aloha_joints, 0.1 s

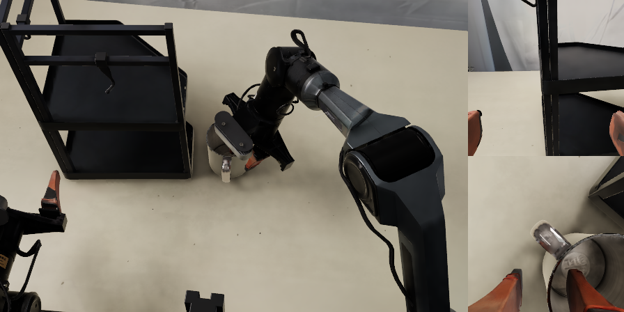R joints 32 123 -94 22 66 -112, 331 -16 70, -15 29 -95, 73 67 9, 36. L joints 3 -1 -1 1 14 0, 181 306 203, 99 3 -11, 2 -100 -7, 99. Camera -214 -48 944, 53 5 -85, 9 -100 0
[0.052, -0.020, -0.009, 0.023, 0.253, 0.002, 1.00, 0.556, 2.150, -1.649, 0.387, 1.156, -1.954, 0.37]

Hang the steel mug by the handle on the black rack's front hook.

[0.052, -0.020, -0.009, 0.023, 0.253, 0.002, 1.00, 0.562, 2.145, -1.631, 0.388, 1.136, -1.968, 0.37]
